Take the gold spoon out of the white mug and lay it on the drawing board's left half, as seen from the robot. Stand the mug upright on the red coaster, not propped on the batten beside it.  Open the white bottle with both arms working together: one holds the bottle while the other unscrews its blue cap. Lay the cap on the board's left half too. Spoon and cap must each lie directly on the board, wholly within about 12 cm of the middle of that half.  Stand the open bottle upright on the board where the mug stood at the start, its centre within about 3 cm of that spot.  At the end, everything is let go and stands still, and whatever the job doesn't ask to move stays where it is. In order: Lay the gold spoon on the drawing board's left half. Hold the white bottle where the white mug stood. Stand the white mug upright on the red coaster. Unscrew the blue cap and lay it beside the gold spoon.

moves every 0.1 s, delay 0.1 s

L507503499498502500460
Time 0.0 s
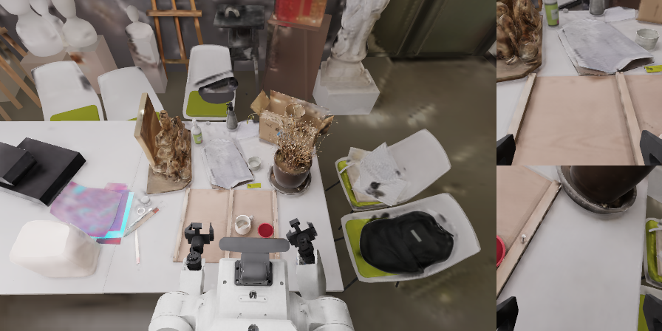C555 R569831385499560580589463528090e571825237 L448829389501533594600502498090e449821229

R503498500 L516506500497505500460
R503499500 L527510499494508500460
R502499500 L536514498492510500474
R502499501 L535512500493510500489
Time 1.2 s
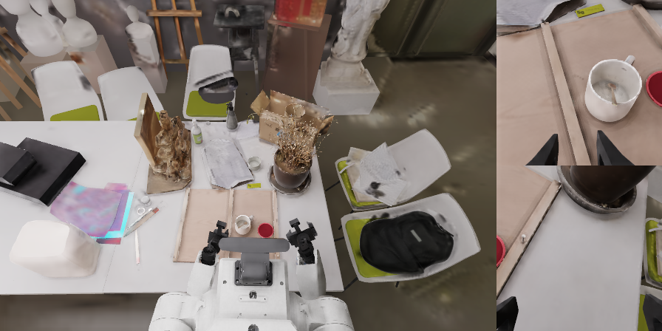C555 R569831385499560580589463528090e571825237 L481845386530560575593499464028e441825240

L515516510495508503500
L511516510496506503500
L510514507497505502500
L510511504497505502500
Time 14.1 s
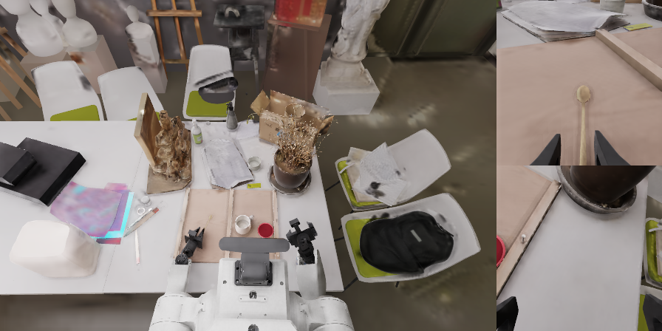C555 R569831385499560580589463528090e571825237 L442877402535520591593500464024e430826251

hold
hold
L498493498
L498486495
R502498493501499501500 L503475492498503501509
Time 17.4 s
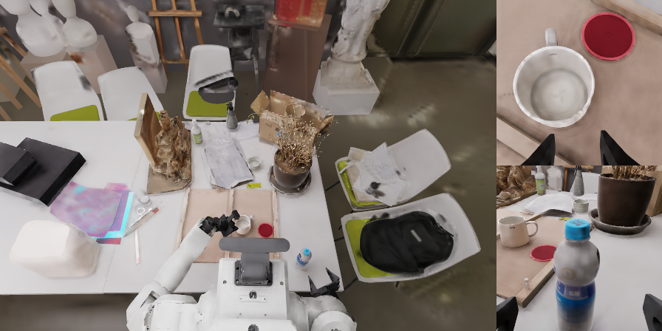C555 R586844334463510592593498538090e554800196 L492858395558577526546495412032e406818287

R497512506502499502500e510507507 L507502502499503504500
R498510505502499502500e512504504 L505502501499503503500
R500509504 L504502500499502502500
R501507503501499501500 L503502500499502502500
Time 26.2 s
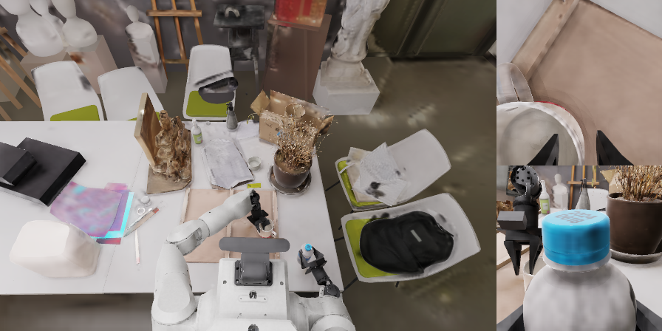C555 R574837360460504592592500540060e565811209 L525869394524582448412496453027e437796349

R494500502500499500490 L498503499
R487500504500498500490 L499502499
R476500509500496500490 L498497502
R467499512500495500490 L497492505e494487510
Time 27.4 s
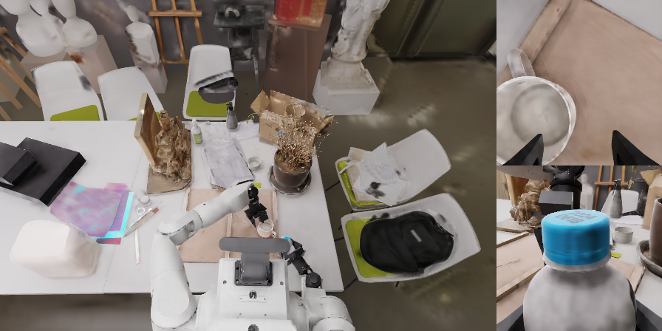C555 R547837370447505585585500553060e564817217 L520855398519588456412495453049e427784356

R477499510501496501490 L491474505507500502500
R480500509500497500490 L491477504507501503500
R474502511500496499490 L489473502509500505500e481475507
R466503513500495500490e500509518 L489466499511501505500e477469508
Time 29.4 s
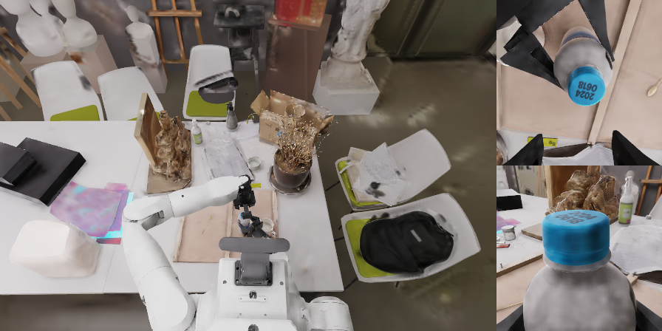C555 R497843404431504572572501569060e557830258 L501820406501600500401500489049e403754361

R496508515 L499500500500535500500
R494512512e505501517 L499500500500533500500e500502499
R496509508e508501513 L500498501500516500500e500505498
R498506504 L500500500500503500500
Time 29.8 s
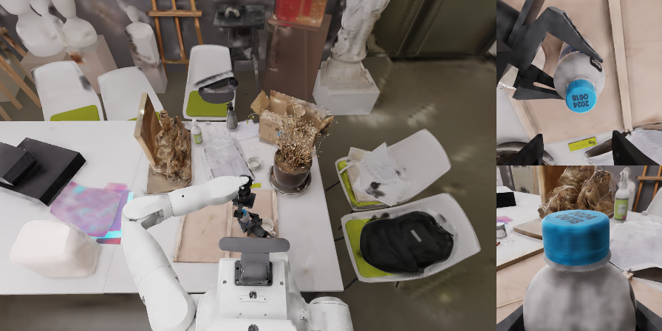C555 R497847408432504573573501568060e557830263 L502818407501600501404501529049e403753361

R501509502 L499502498
R500509501 L499502497
R500507500 L499502498
R500506501 L499502499
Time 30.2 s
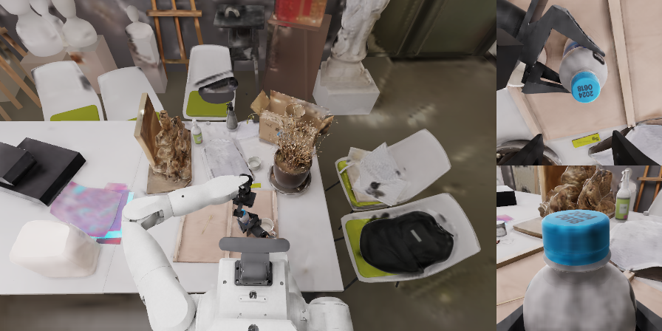C555 R497850408432505573573501568060e559831264 L502819407501600501404500528049e403753361

R500507501e508500505 L499502499
R500506501e509500505
R500503500
hold
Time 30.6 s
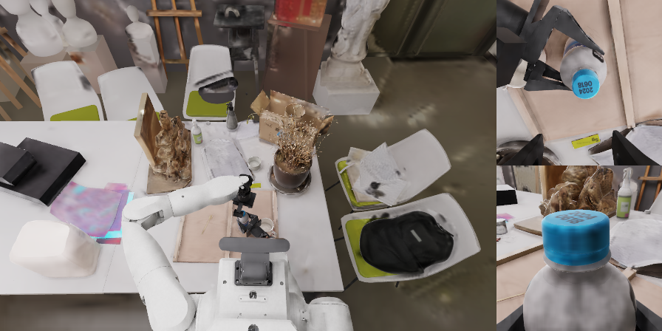C555 R497851408431504573573501569060e560831265 L501819407501600501404500528049e403754361

hold
hold
L499505499500503500500
L498510498500505500500
L496523496500510500500
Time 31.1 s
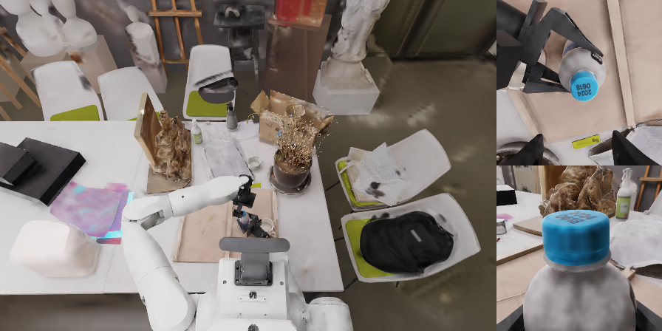C555 R497851408431504573573501569060e560831265 L501820406500600501405500531049e403755361

L495533494499514500500
L495536493499512500500
L496532494499508500500
L499517496499504500500
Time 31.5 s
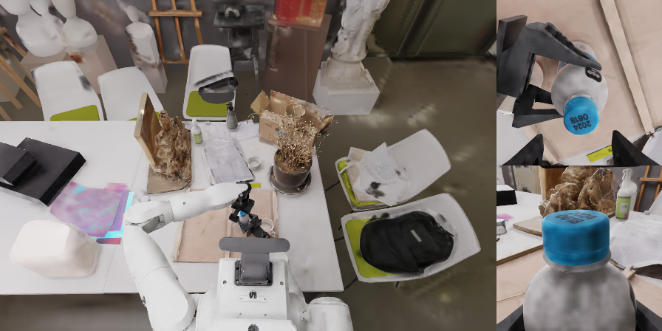C555 R497851408431504573573501569060e560831265 L500833404501600501411500547049e402760358

L500511499
L501511501
L501507502501501500460
L502503499500501500460
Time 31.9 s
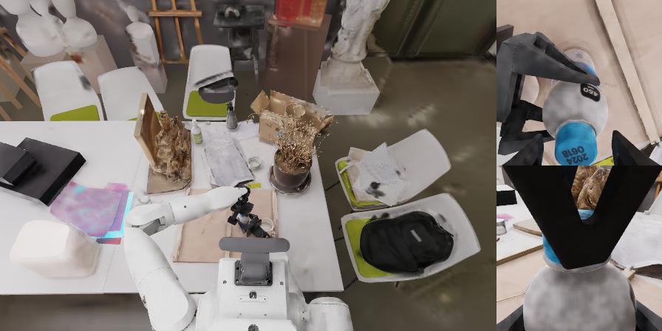C555 R497851408431504573573501569060e560831265 L498838404500600501412500547035e402763357

L503499500500501500465
L502498501500500500470
L502498501500500500470
L502498501500501499470
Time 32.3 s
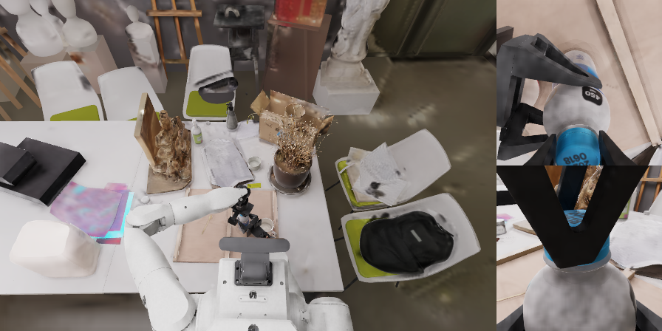C555 R497851409431504573573501569060e560831265 L499838404500600501412500547030e403764357

L502499500500480499490
L501499500500459500490
L500499501500449500490
L500500500500447500490
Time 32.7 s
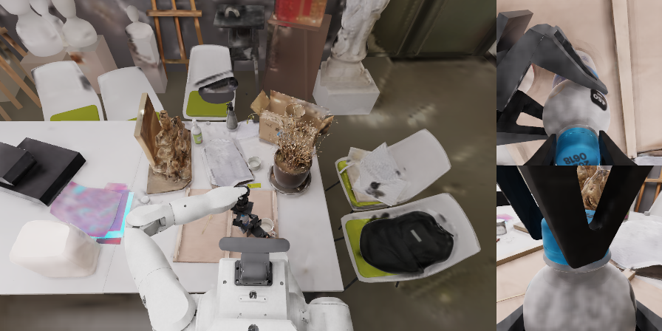C555 R497851409431504573573500569060e560831265 L499838404501600500400501508030e403765356

L499500500500444500490e501520490
L498501500500442501490e502521490
L498501499499439501490e502520490
L498502498499436500490e502518491
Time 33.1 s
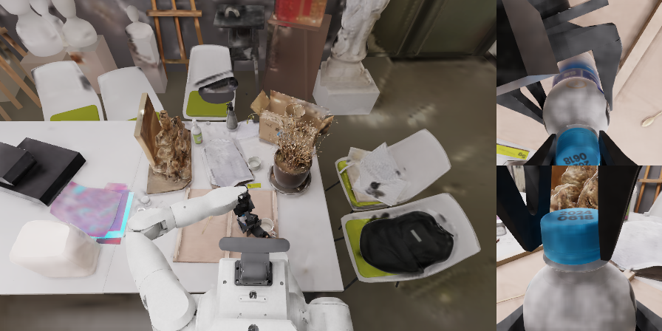C555 R496851409431504573573500569060e560831265 L500838404501600501415501448030e404770354

L498502498499434500490e502518490
L497502498499431500490e503520489
L497496497499449500490e501512493
L498489497499467500490e499503497
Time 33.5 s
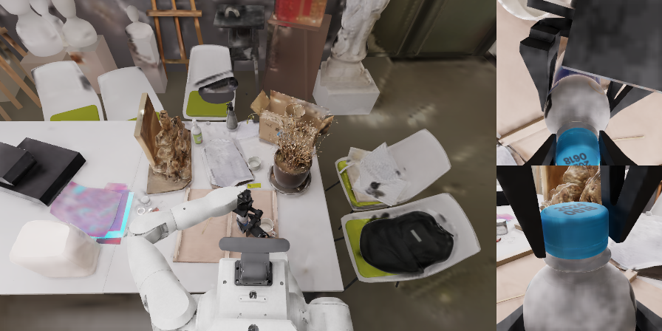C555 R495851408431504572572501569060e560831265 L500837405501600501462502408030e404774352

L498484497499484500490
R502500501 L498482498499496500490
R502500501 L498488500
L498494503
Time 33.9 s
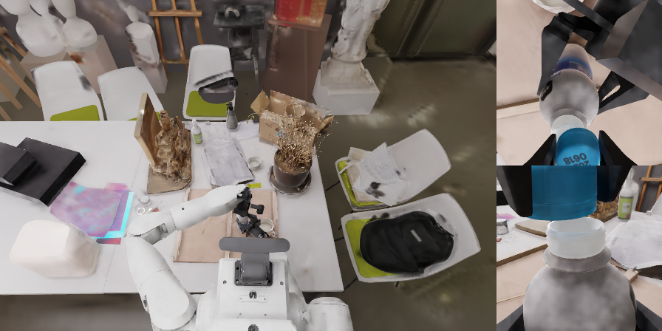C555 R496851408431504572572501569060e560831265 L499832404500600500474500403030e404774352

L498498502
L499499501
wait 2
L491498502500501500490
L484498504500503500490
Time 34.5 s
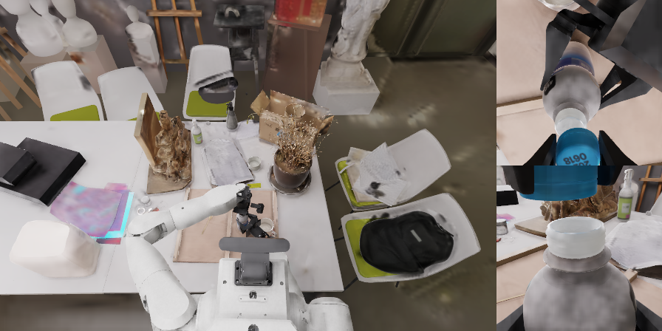C555 R496851408431504572572501569060e560831265 L498832404500600500475500403030e402773352

L472500506500504500490
L465503508500505500490
L463505508500505500490
R500500500500499500525 L463508507500505501490
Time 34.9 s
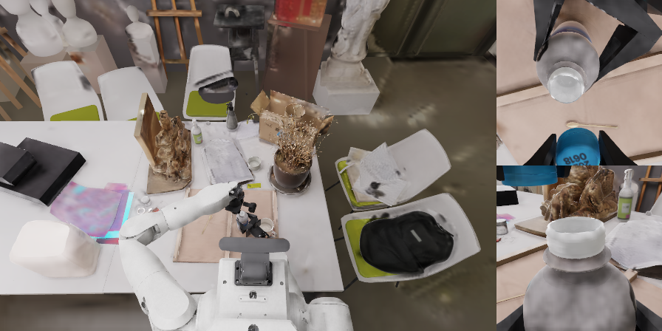C555 R496851408431504572572501569060e560831265 L487831407501600500467501406030e395771348

R500500500500499500525 L464511506500506500490e479491488
R500500500500500500521 L463513506500506500490e480491487
L472510503500503501490
Re505500502 L476513505500503501490
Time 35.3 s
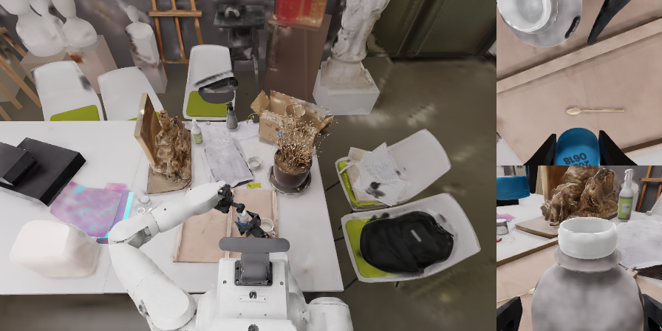C555 R496851408431504572572501569083e561831265 L473836409500600499461499408030e388769344

Re505500502 L478521505500507500490
R503501501 L474526505500508500490
L478522501499504501490
R501498497 L485527499499503501490
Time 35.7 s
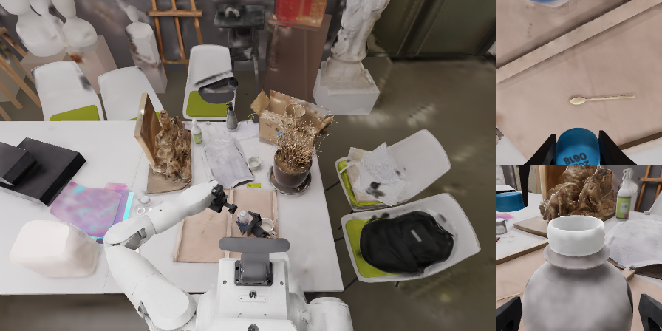C555 R497852409431504572572501569083e562831265 L465843412501600500453500412030e386769341

R504495495 L492532501500506500490
R506494494 L494538499500508500490
R504496494 L495530496499505501490
R509494489 L498529496499504500490
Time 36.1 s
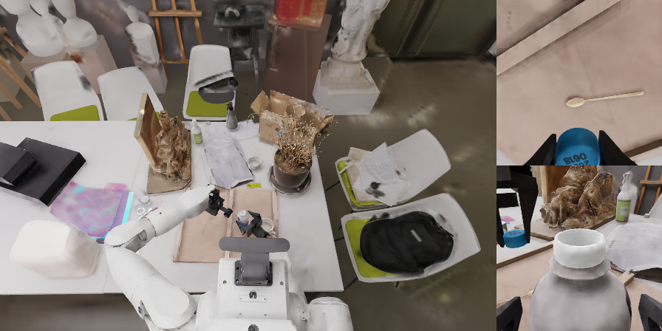C555 R498849407431503572572500569083e563831263 L461855412500600500446500416030e386772340

R514488484 L501533499500506500490
R519484480 L502538500500507500490
R515492485 L502529497499504500490
R514490483 L502530495498504500490
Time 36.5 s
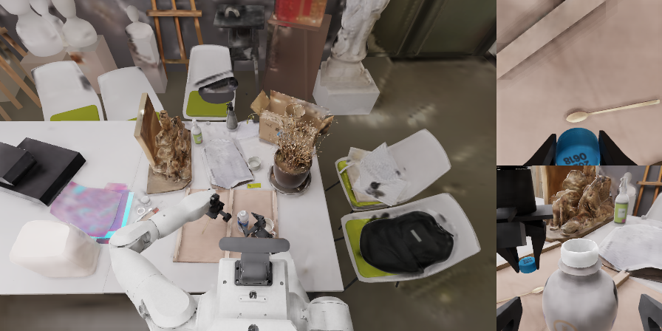C555 R504844401431503573573500569083e567830257 L461866413500600501441501420030e389776340

R518485479 L502532498500506500490
R521479477 L501535500500506500490e514518498
R514491484 L503524495499503500490e510515497
R510493486 L503519493
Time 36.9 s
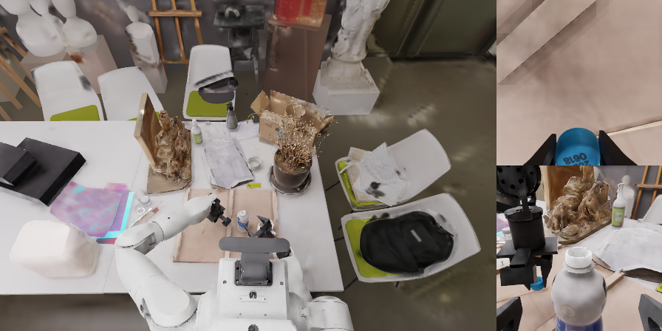C555 R511838395432503573573500568083e572828250 L461877412500600500435500424030e392780339

R511492486 L503512497500501500490
R510486486 L502509502
R510492488 L502509501500502500490
R509495491 L502508500
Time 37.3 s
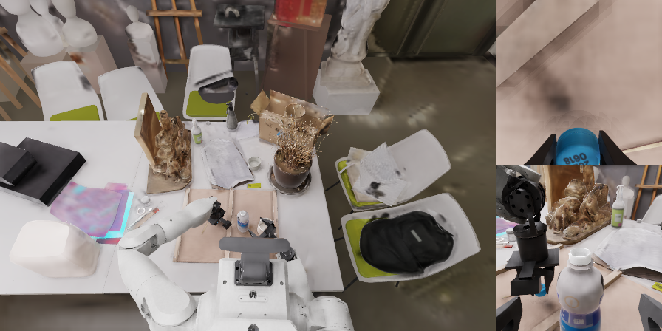C555 R515835390432503573573500568083e575827245 L462880413500600501435501424030e394782339

R505495492 L502506500
R503497495 L501505498
R502497495 L501507498
R503497494 L501509498
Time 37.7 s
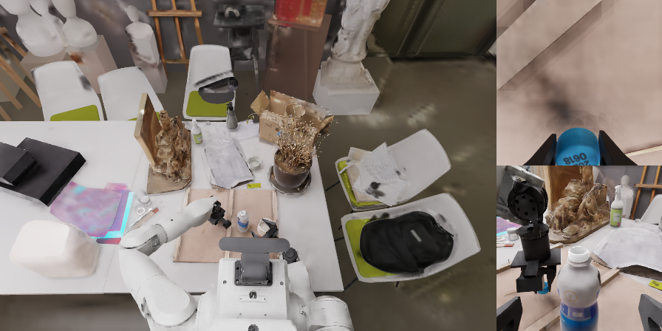C555 R516833388431504573573501569083e577826243 L462881413501600501435501424030e395783339

R504495494 L501510497
R505496494 L502510497
R503497495 L502508497
R501498497 L502505498500501500520
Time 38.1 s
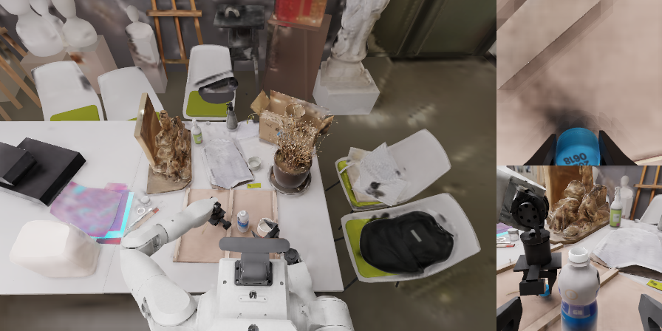C555 R518832387432503573573500569083e578826241 L462884413501600501435501424030e395784339

R500500498 L502503498500501500520
L501503498500500500518
L501503498
L501503498
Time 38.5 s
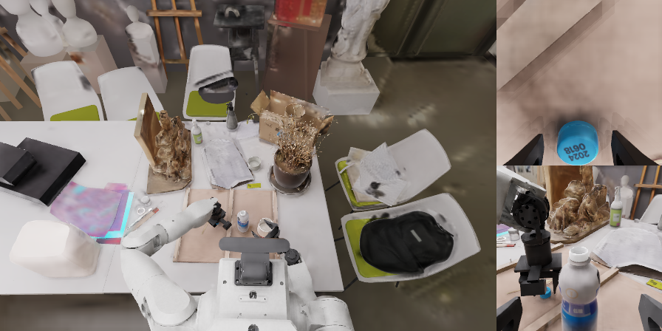C555 R518832387431504573573501569083e578825241 L462884413501600501434501425049e396784339

L501502498
hold
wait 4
L500493500
L500487500
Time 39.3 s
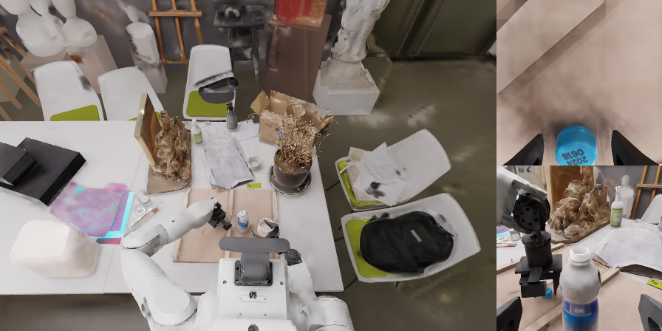C555 R518832386431504572573501569083e578825241 L462885412501600501434501425049e395783339

L497470502
L490456504
L484447509
L480446513
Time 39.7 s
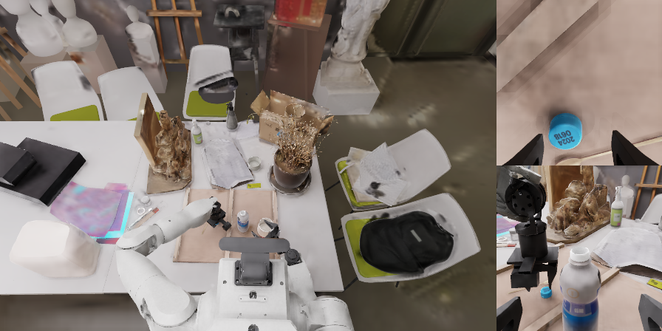C555 R518832386431504572573501569083e578825241 L461872411500600499433500426049e390779338

L484461509
L489475505
L496487503
L500495499
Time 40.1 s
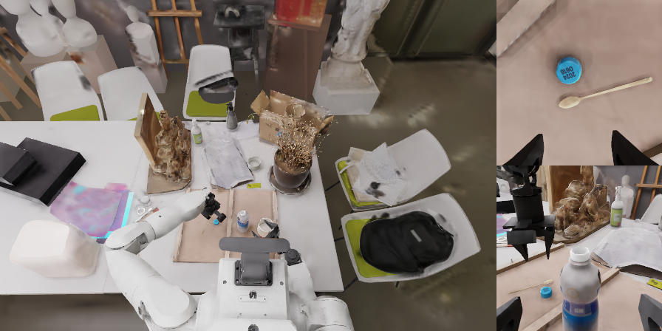C555 R518832386431504572573501569083e578825241 L456861414500600501434501425049e385773337

L500498500
L500498500
L500498501
L499498501
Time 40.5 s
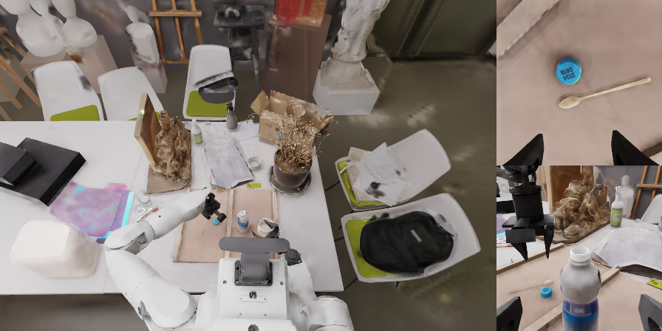C555 R518832386431504572573501569083e578825241 L456860414500600501434501425049e385773337

hold
hold
hold
hold
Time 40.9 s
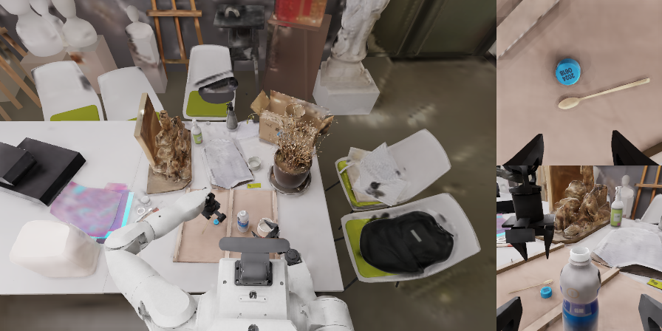C555 R518832386431504572573501569083e578825241 L456860414500600501434501425049e385773337

hold
hold
hold
hold
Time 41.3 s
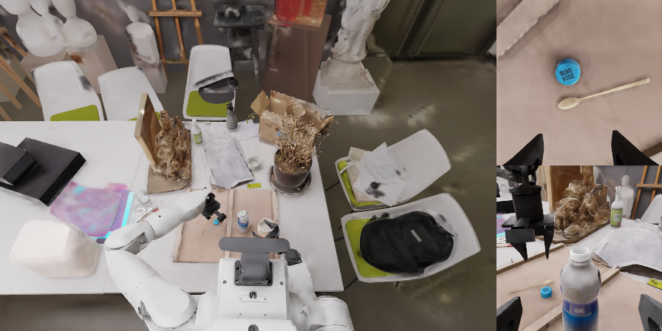C555 R518832386431504572573501569083e578825241 L456860414500600501434501425049e385773337

hold
hold
hold
hold
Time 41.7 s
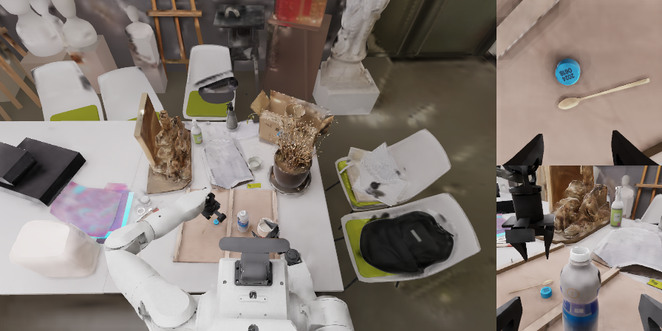C555 R518832386431504572573501569083e578825241 L456860414500600501434501425049e385773337

done
